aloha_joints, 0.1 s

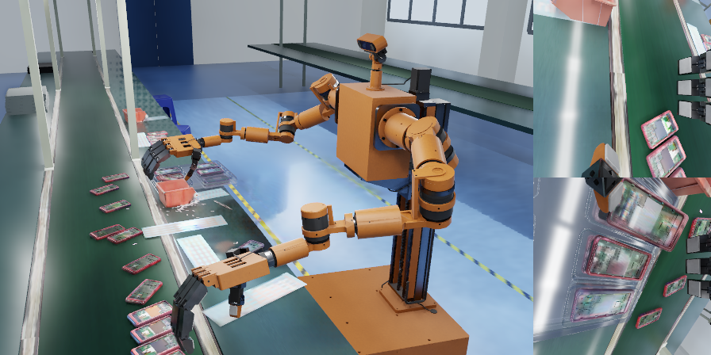R joints 141 -46 -108 -43 -52 -40 74, 718 -594 69, 0 -20 -98, -85 51 -11, 114, tips -127 -34 146, -227 -163 110, -205 -195 105, -177 -221 93. L joints -145 -27 -26 83 17 -29 102, 691 639 117, -23 12 -97, 53 85 -2, 115, tips -129 40 142, -208 171 112, -183 201 109, -152 225 99. Torso joints 468. Base. Camera 841 1681 872, -22 -91 -34, -97 24 0
[-2.528, -0.472, -0.447, 1.441, 0.293, -0.500, 1.775, 0.95, -0.129, 0.040, 0.142, -0.208, 0.171, 0.112, -0.183, 0.201, 0.109, -0.152, 0.225, 0.099, 2.453, -0.810, -1.893, -0.755, -0.905, -0.706, 1.288, 1.00, -0.127, -0.034, 0.146, -0.227, -0.163, 0.110, -0.205, -0.195, 0.105, -0.177, -0.221, 0.093, 0.468, 0.000, 0.000, 0.000]

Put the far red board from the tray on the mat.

[-2.528, -0.472, -0.447, 1.441, 0.293, -0.500, 1.775, 0.95, -0.128, 0.041, 0.142, -0.207, 0.171, 0.112, -0.183, 0.202, 0.109, -0.153, 0.225, 0.099, 2.489, -0.828, -1.902, -0.707, -0.913, -0.720, 1.270, 1.00, -0.127, -0.034, 0.145, -0.227, -0.162, 0.110, -0.205, -0.195, 0.105, -0.176, -0.221, 0.094, 0.468, 0.000, 0.000, 0.001]
